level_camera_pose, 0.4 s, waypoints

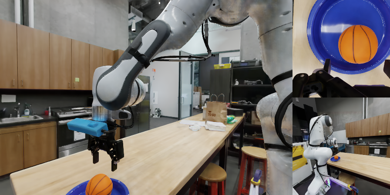R -138 274 479, 0 100 -3, -86 1 51, 88. Camera 392, 0 6 100, 100 -3 0
R465569370500600497414501551088

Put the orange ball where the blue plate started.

R462567369500600500414500551088
